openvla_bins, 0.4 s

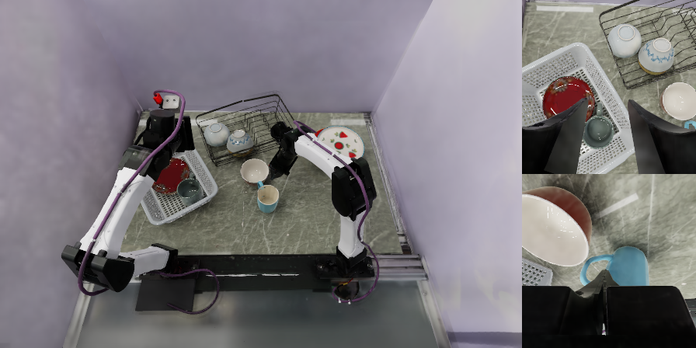R 50 8 1000, -19 40 90, 83 55 -7, 0. L -251 -118 822, -2 -49 87, 100 -3 1, 51. Camera 969, 1 -51 -86

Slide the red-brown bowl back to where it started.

128 128 128 128 128 129 0 119 140 118 130 127 128 139
